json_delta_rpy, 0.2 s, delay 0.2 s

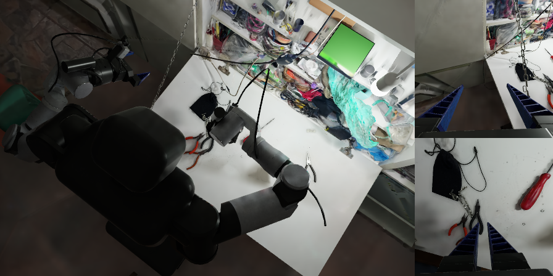R 311 -77 66, 11 16 -98, 21 -97 -14, 21. L 340 319 197, 78 -22 -59, -27 -96 -1, 103. Camera 60 -203 1276, 17 13 -98, 58 -81 0

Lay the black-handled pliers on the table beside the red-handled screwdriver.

{"right": {"position": {"x": -13.6, "y": 2.9, "z": -6.5}, "rotation": {"roll": -2.3, "pitch": -1.1, "yaw": 3.9}}}
